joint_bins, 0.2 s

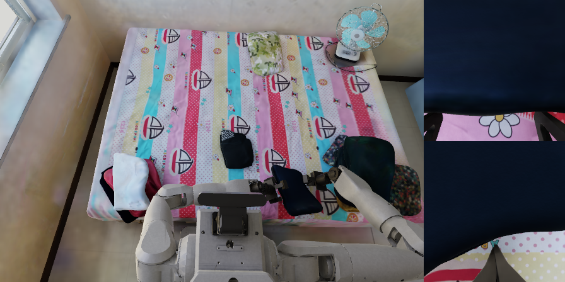R joints -15 -89 52 99 -15 2 53, 382 -497 97, -1 32 -95, 100 1 -1, 0. L joints 38 11 -86 -95 42 42 -5, 350 -323 84, 14 -70 -70, -98 -19 0, 89. Camera 20 55 1391, 43 0 -90, 2 -100 1

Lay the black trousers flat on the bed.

124 133 124 147 131 106 131 0 133 151 127 103 143 129 117 255
